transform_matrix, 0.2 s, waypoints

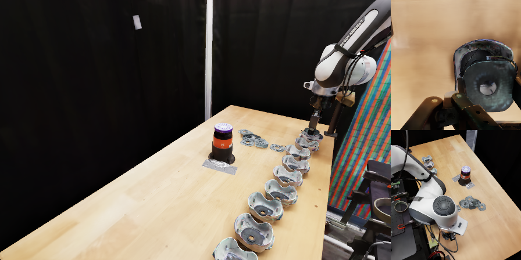R 421 -247 59, -1 0 -100, -4 100 0, 53. Camera 338 646 442, 57 -68 -46, -77 -64 0
matrix: -0.999 -0.037 -0.005 0.421 -0.037 0.999 -0.001 -0.247 0.005 0.000 -1.000 0.059; gripper: 0.053

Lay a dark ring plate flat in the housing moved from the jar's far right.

matrix: -0.999 -0.039 0.000 0.420 -0.039 0.999 -0.004 -0.251 0.000 -0.004 -1.000 0.046; gripper: 0.039
